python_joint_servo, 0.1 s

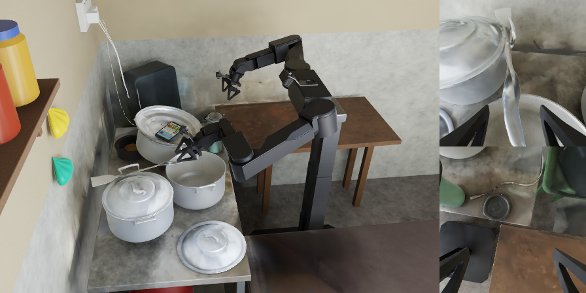R joints -92 103 103 -117 -85 -5 55, 295 -463 210, 41 8 -91, 18 -98 0, 100. L joints 75 -25 -88 105 86 88 -23, 561 126 238, 84 11 -54, 14 -99 0, 59. Camera 525 1575 1268, -8 -82 -56, -100 9 0
right.servo_j([-1.603, 1.797, 1.805, -2.042, -1.490, -0.080, 0.964])
right.gripper.move(0.100)
left.servo_j([1.315, -0.434, -1.533, 1.839, 1.495, 1.528, -0.398])
left.gripper.move(0.059)

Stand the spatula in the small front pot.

left.servo_j([1.296, -0.432, -1.525, 1.789, 1.490, 1.487, -0.385])
left.gripper.move(0.049)
